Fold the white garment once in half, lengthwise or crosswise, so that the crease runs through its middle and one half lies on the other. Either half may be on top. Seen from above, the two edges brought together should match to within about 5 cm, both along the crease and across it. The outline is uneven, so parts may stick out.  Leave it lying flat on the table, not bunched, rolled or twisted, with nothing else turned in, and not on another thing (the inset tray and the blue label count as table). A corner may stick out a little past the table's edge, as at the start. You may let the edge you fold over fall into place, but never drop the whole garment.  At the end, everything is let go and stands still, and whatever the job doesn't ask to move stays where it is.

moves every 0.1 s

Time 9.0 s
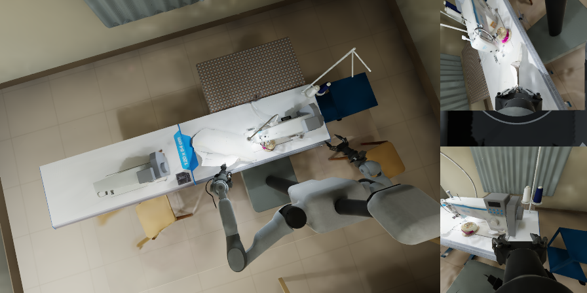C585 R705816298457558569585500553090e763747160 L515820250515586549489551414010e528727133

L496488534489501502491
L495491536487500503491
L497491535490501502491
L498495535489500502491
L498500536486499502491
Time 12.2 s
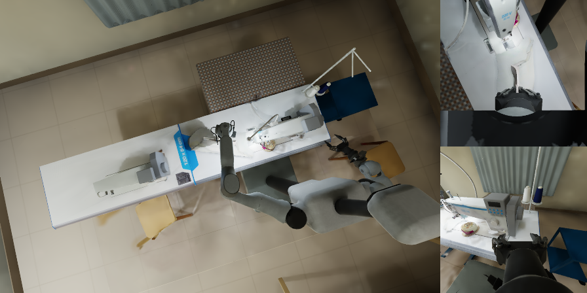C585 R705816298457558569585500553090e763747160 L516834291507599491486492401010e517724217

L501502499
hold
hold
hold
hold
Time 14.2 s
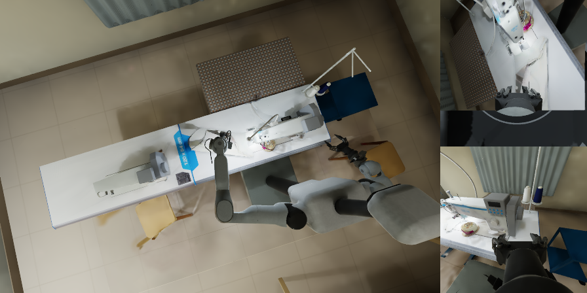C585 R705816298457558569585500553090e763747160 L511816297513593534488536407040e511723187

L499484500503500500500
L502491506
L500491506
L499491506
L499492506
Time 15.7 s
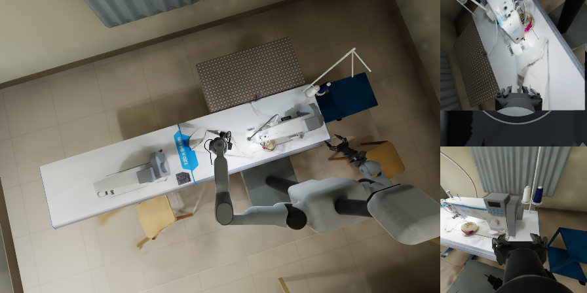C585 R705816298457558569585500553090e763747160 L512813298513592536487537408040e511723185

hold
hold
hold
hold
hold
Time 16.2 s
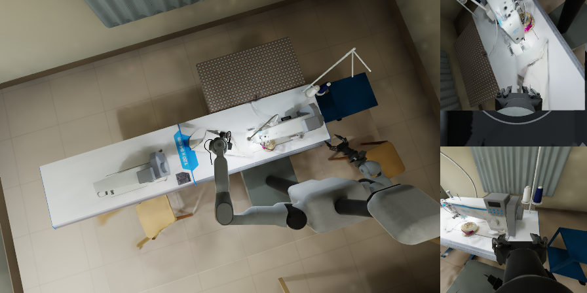C585 R705816298457558569585500553090e763747160 L511813298513592536487537408040e511723185

done
